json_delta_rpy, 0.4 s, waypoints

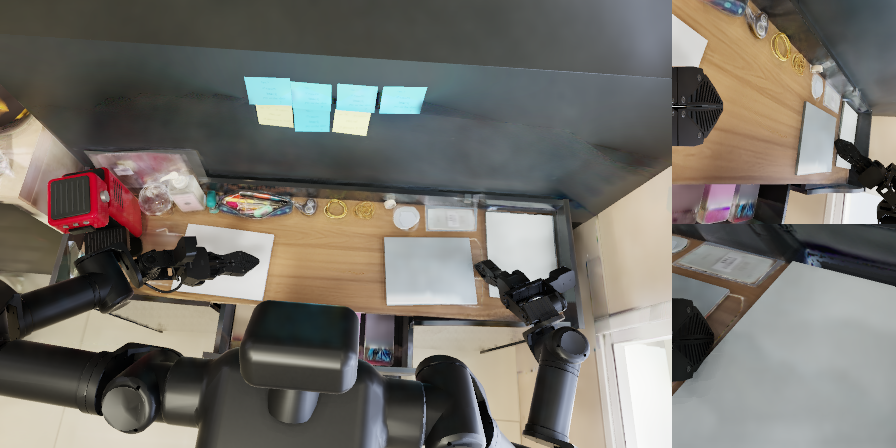R 367 -434 15, 59 29 -76, -67 -35 -66, 0. L 308 166 90, 27 -82 -50, -95 -31 0, 0. Camera 19 -48 1214, 34 1 -94, 8 -100 2

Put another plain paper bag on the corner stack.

{"right": {"position": {"x": 0.1, "y": 0.4, "z": -3.8}, "rotation": {"roll": 0.2, "pitch": -0.1, "yaw": -0.1}}, "left": {"position": {"x": 0.1, "y": 0.2, "z": 0.0}, "rotation": {"roll": 0.0, "pitch": -0.1, "yaw": -0.1}}}
